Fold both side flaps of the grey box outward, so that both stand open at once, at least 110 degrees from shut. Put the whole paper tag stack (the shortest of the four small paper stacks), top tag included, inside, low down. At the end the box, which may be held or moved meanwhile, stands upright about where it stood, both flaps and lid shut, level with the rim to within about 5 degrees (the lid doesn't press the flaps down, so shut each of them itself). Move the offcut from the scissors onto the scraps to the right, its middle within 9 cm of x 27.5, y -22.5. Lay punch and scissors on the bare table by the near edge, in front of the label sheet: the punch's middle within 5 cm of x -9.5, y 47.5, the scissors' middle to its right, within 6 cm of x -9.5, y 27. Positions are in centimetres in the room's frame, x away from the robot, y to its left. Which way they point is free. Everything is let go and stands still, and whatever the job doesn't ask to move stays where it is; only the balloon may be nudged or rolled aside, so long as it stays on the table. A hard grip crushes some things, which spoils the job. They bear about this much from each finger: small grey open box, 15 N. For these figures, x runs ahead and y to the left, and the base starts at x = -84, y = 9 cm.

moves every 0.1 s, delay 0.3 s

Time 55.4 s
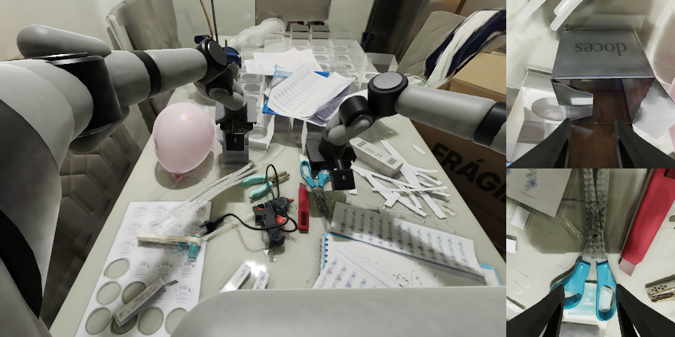C546 R543623357500600508400501492043e598548294 L488611390499593538400500497033e453533302

L498492499501499500494
L499492498501499499494
L498491499501499499494
L497491500501499500494
L498493499501499500494
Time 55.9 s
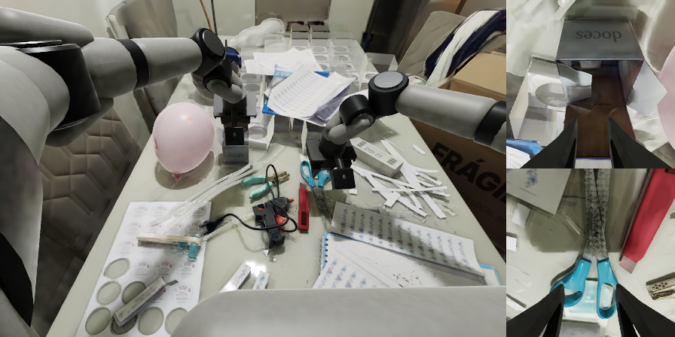C546 R543623357500600509400501492043e598548294 L488606389499592539400500497022e450529301

L500494499501500500494
L499494500501500500494
L498495500501499500495
L499497499501499500495
L499498500500499500495
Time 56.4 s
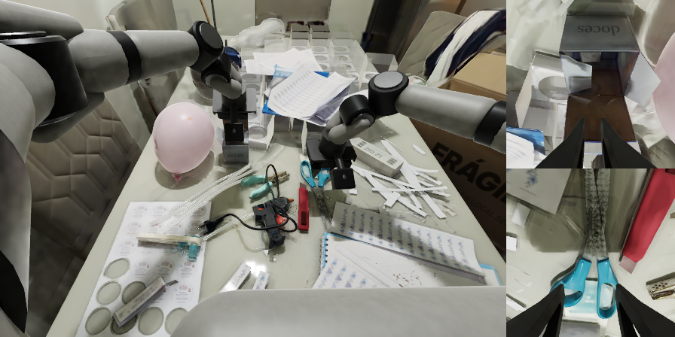C546 R543623357500600509400501492043e598548294 L488603389499592540400500497011e449528300

L499499500500500499495
hold
hold
hold
L500500500500500500507
